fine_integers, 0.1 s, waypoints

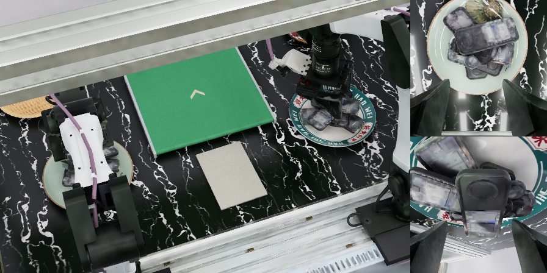R 285 -283 68, -9 -7 -99, 75 -66 -2, 74. L 289 307 145, 56 1 -83, 1 -100 0, 64. Camera -522 323 1198, 57 -20 -80, -33 -94 0
28526,-28325,6839,28265,12875,-1776,7369,28937,30707,14485,-30014,-186,-9106,6404

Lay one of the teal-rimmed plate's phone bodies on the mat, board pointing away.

29264,-28286,6241,28161,12649,-1108,7408,28947,30707,14500,-29968,-171,-9232,6436
